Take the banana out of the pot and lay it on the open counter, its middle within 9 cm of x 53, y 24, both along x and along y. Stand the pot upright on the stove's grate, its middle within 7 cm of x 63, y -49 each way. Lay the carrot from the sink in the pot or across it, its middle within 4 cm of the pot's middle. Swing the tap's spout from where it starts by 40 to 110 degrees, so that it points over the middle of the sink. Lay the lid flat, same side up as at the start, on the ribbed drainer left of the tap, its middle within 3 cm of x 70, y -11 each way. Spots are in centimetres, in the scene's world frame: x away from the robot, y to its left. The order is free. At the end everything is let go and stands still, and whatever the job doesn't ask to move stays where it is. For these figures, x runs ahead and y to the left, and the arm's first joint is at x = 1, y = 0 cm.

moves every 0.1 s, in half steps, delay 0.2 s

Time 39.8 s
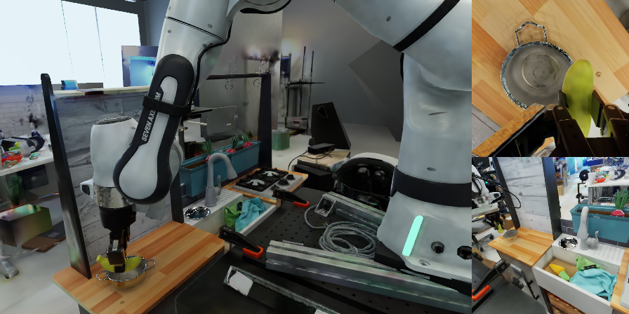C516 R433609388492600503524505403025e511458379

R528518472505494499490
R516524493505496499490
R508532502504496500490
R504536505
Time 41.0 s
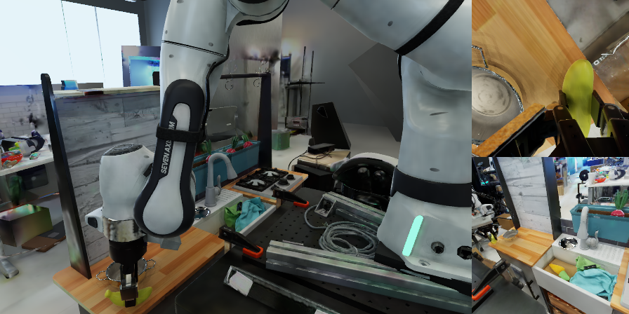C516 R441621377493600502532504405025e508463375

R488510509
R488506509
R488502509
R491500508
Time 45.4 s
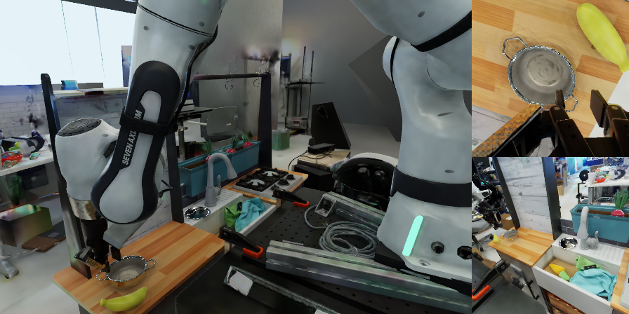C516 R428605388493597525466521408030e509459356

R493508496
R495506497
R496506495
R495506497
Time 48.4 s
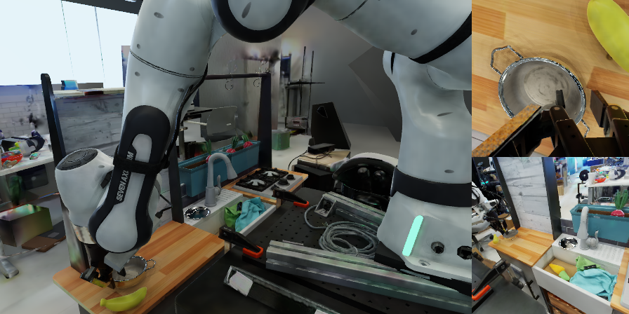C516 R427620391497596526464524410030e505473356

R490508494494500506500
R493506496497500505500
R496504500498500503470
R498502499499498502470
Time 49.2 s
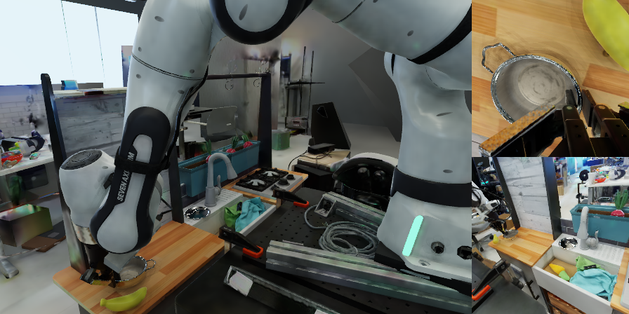C516 R426621391495597524463520409009e505474358

R502500501502500501493
R502500501500500500493
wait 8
R506474497
R512448495
R533412503
R554378510
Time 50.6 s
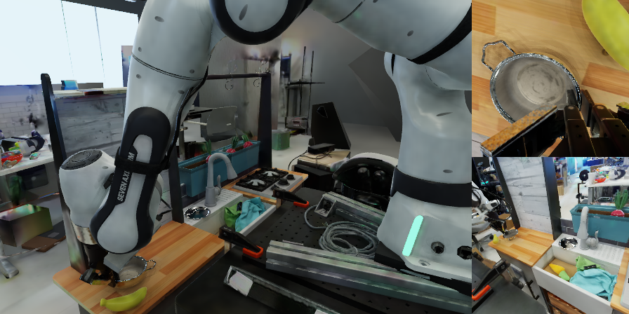C516 R426621391494597524463520409007e505472358

R575390529
R590412545
R600442555
R581464544500500496493
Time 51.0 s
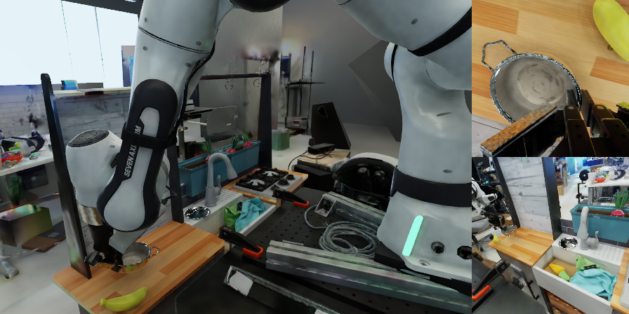C516 R429610394493597524462520409007e508463359

R577474547
R572476551
R577476558
R564476548500500500493
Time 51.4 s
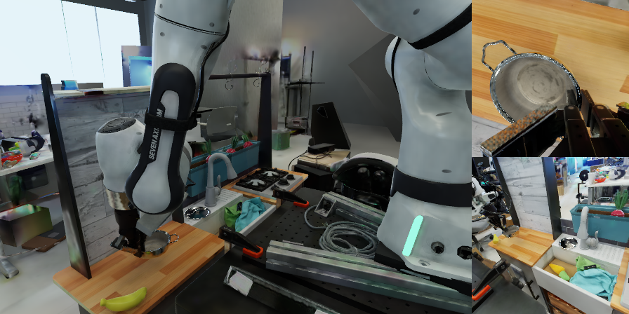C516 R441607401495597524462521410007e510456362

R565474551
R567474552
R575472559
R562472549
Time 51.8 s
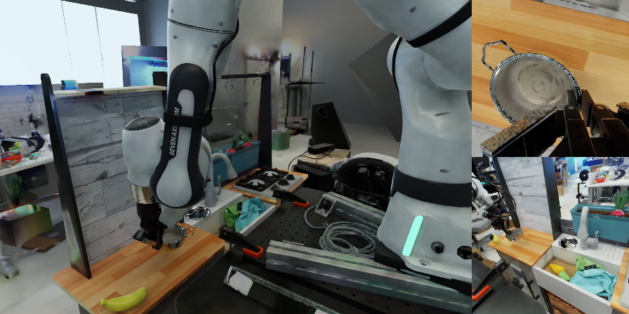C516 R450608410495597525462521410007e512454366

R562472552
R564472553500500500493
R572474560
R559474550
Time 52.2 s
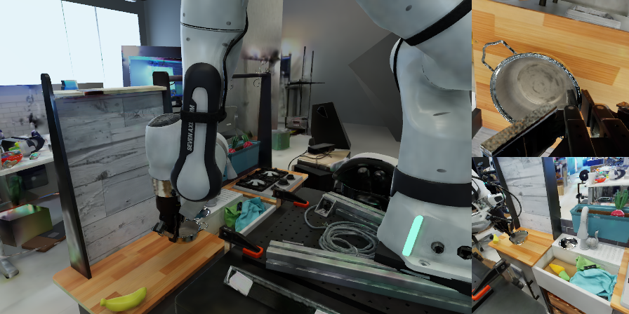C516 R459607418495597525461521410007e513452371

R562474552499500497493
R563474555
R568474562500500500493
R558474552
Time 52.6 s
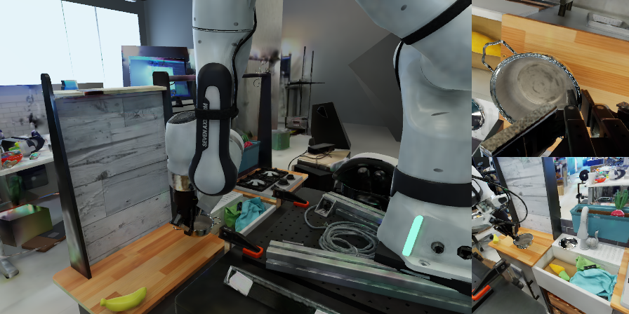C516 R468607426495597525461521410007e515450377

R561476554
R565476556500500500493
R571476561
R558474552
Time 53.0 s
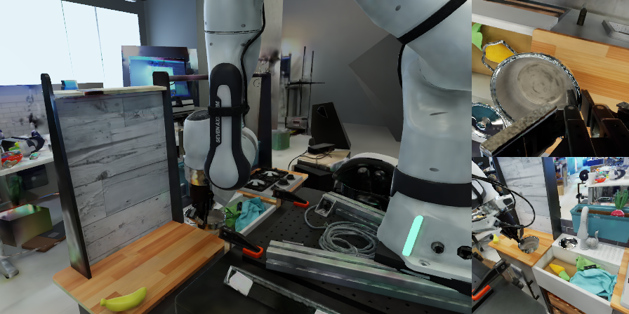C516 R476607434495597525460521411007e517449383

R558474556
R558474559500500500493
R564474565
R553476551
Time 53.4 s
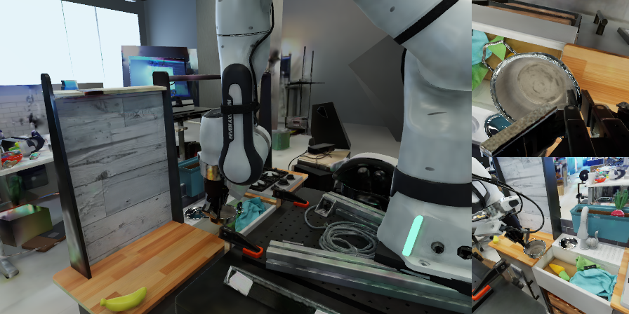C516 R485607442495597525460521411007e519449390

R553476556500502500493
R554476559
R557476565
R547476555
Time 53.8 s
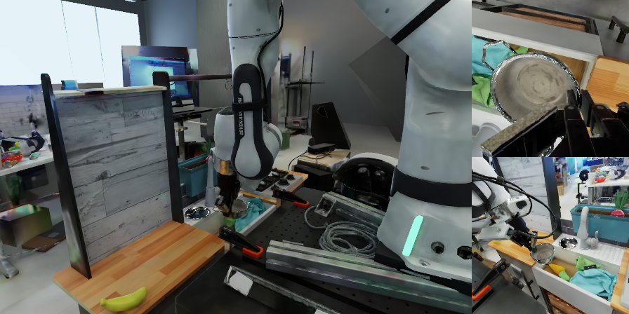C516 R494607451495597525459521411007e523448397

R547476559
R545476563
R548476574
R536478562
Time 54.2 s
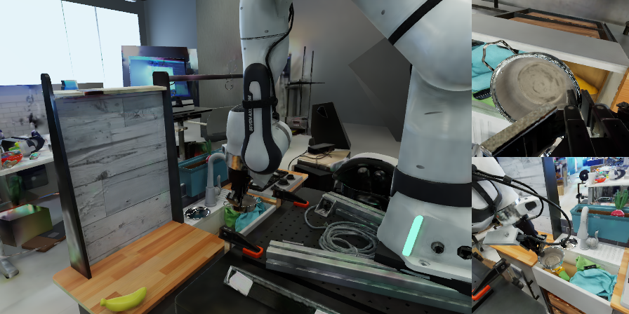C516 R502606460496597525458521411007e528448404

R537478568
R539480573500500500493
R544480580
R537480568
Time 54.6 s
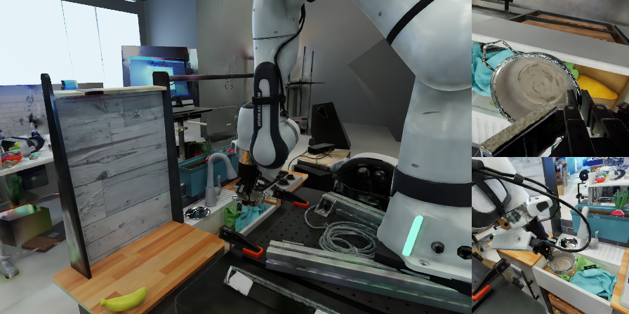C516 R509605469495597525458520411007e534448411

R543482571
R546484573499502495493
R549484579497502494493
R542486568499500495493
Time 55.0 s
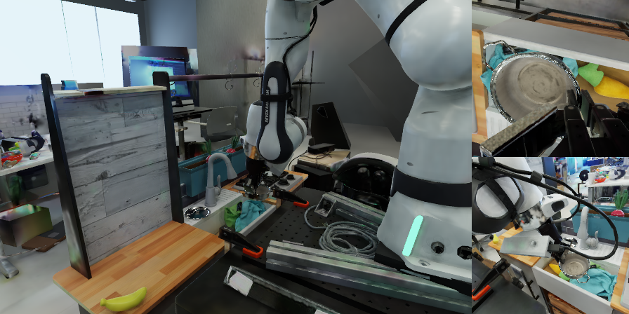C516 R515604479493596525457520412007e541448418

R538488575
R535490580499500495493
R534492589497500494493
R528496576497500494493
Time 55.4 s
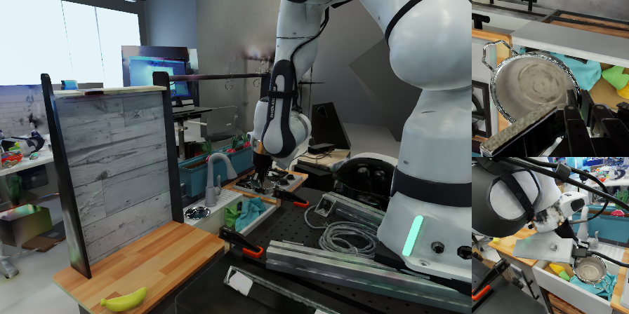C516 R521603489494596526457520412007e549448424

R520500581
R511504585
R505506595
R504506581
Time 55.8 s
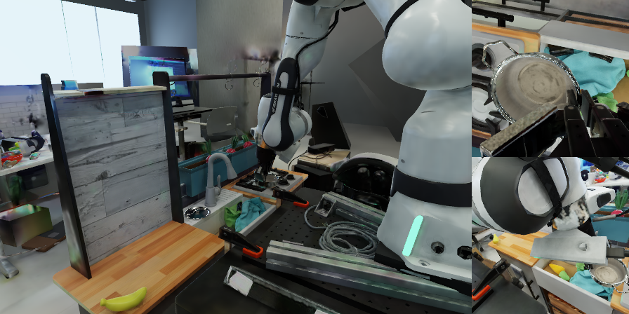C516 R525601501495597525456521412007e556450428

R498508584498502496493
R490510586
R482510596
R483510578
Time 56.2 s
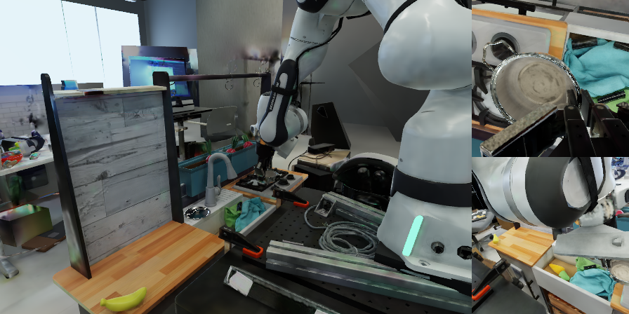C516 R525601512495597526456521413007e560454432

R483512582
R481514586
R479512585
R477514588
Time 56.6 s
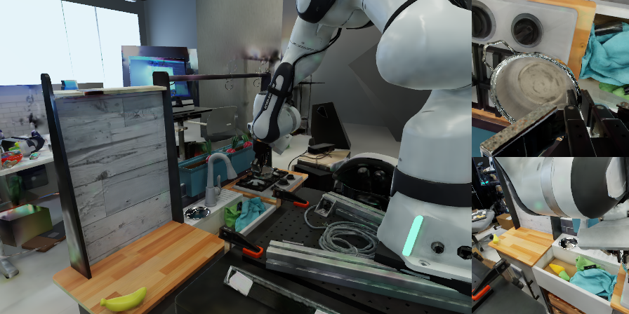C516 R523601524496596526456522413007e562459436

R477516584
R481518565496502500493
R483530550
R485538538
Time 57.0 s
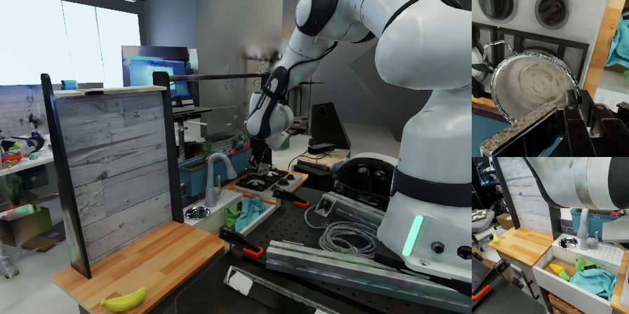C516 R521601536496596526456522413007e563467439

R487538527
R489538519
R491534511
R493530505494502499493
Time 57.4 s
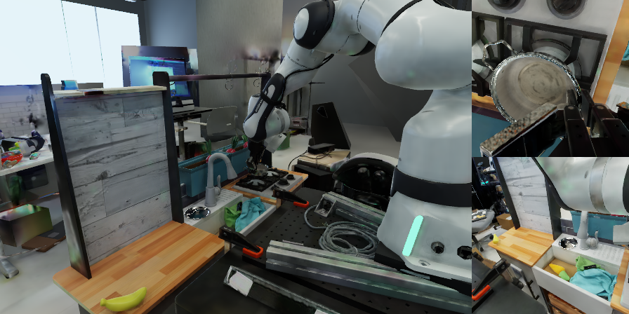C516 R519605541496596527456522413007e562474441

R494528503494500499493
R493524500494500499493
R493522500
R491522499
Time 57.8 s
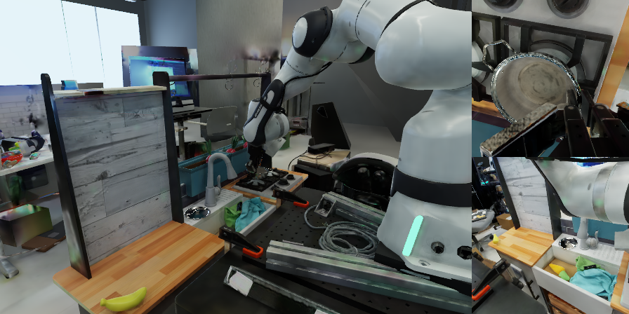C516 R519609542496596527455522413007e562479441

R492520498
R492514498
R492510498
R492506498
